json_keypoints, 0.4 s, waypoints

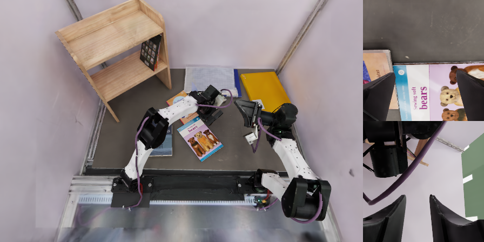R 278 -171 307, 26 97 1, -44 11 89, 31. L 352 -67 62, 26 -36 -90, -81 -58 -1, 83. Camera -153 45 938, 48 2 -88, 1 -100 -2
{"right": {"points": [247.2, -287.2, 305.4, 289.6, -174.0, 284.0, 267.2, -168.6, 329.9]}, "left": {"points": [320.3, -24.2, 169.5, 309.8, -96.9, 61.5, 393.6, -37.0, 62.1]}}

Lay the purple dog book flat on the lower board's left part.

{"right": {"points": [247.3, -287.3, 306.0, 289.6, -174.1, 283.6, 266.9, -168.5, 330.6]}, "left": {"points": [329.0, -36.5, 129.8, 317.3, -108.9, 21.5, 402.3, -48.9, 22.2]}}
